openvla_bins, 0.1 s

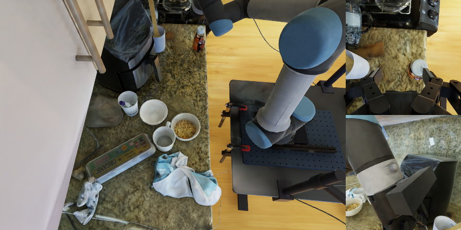R 104 -450 1053, -6 -3 100, 100 -2 6, 70. Camera 949, 0 -46 -89

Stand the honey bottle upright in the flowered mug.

135 131 129 122 132 132 210
